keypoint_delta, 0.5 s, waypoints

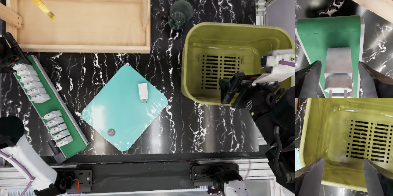R 253 460 55, -8 62 78, 99 0 10, 57. L -449 656 133, -4 100 7, 88 0 47, 55. Camera 741, 4 100 1, 100 -4 0

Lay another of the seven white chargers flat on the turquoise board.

R500500500504500501496500500 L502499496505502494498500490
